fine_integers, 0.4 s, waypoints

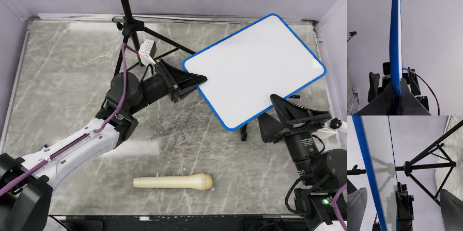R 322 -236 225, 98 19 -9, -10 2 -99, 80. L 388 -64 247, 52 -85 3, 0 3 100, 4. Camera 141 8 738, 29 -1 -96, 0 -100 1
32219,-23622,22467,-13462,11463,-9975,8015,38776,-6371,24722,14980,4301,4206,412

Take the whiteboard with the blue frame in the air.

33916,-23404,24515,-13001,10967,-10499,8054,38776,-6378,24751,14975,4293,4206,0
